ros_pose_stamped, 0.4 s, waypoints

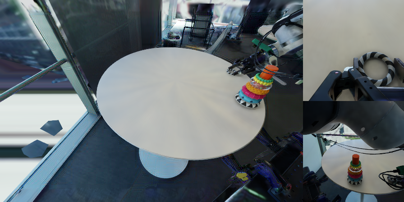R 625 -301 12, 38 73 -57, 88 -47 0, 61. Camera 279 494 462, 60 -34 -72, -50 -87 0
pose: {position: {x: 0.6252, y: -0.3007, z: 0.0120}, orientation: {x: -0.759, y: -0.457, z: -0.397, w: 0.241}}
gripper: {position: 0.0610}

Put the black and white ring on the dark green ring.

pose: {position: {x: 0.5656, y: -0.2558, z: 0.1358}, orientation: {x: -0.748, y: -0.477, z: -0.389, w: 0.249}}
gripper: {position: 0.0507}
